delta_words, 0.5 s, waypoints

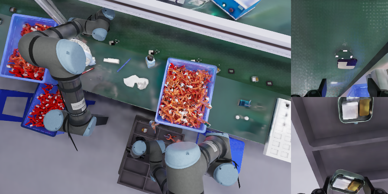R -85 1126 -262, -16 93 -34, 90 0 -43, 55. L -439 954 643, -74 67 10, -14 -1 -99, 67. Camera 1008, 0 99 15, 100 0 0

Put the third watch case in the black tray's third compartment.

R right 4 down 16 away 7 tipaway 0 close 40 L right 0 tipaway 0 open 1
